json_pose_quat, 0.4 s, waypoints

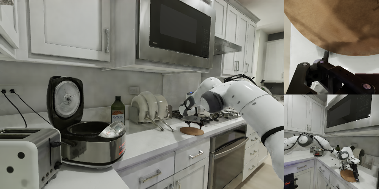R 665 -500 3, 11 -40 -91, 96 29 -1, 86. Camera -9 569 385, 80 -59 -8, -59 -81 2
{"arm": {"position": [0.665, -0.500, 0.003], "rotation": [0.167, 0.580, 0.786, -0.133], "gripper": 0.086}}

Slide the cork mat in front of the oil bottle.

{"arm": {"position": [0.646, -0.461, 0.004], "rotation": [0.133, 0.585, 0.793, -0.104], "gripper": 0.087}}
